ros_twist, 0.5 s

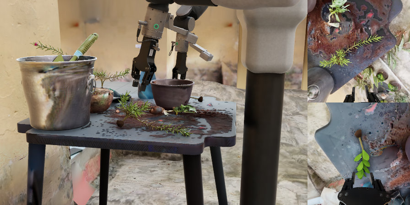R 304 -300 78, 10 -6 -99, 52 86 0, 40. L 393 288 160, 25 -6 -97, -62 75 -21, 28. Camera 244 1334 323, 10 -97 -20, -99 -10 0

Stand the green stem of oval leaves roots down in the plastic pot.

right_twist: {linear: {x: 0.006, y: -0.001, z: -0.047}, angular: {x: 0.01, y: -0.02, z: 0.02}}
right_gripper: {position: 0.040}
left_twist: {linear: {x: -0.001, y: 0.000, z: -0.001}, angular: {x: 0.00, y: 0.00, z: 0.00}}
left_gripper: {position: 0.027}
